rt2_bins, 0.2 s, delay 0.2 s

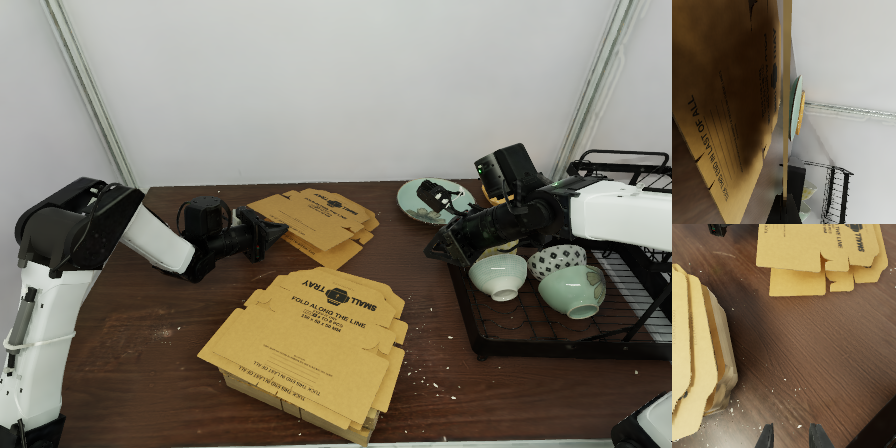R 324 -177 160, 41 55 -73, 75 -65 -8, 23. L 497 114 64, 57 -79 -22, 18 -14 97, 2. Camera -191 -15 654, 76 1 -65, 0 -100 -2

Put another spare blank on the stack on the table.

0 128 128 128 128 128 128 193 128 128 124 128 129 128 255
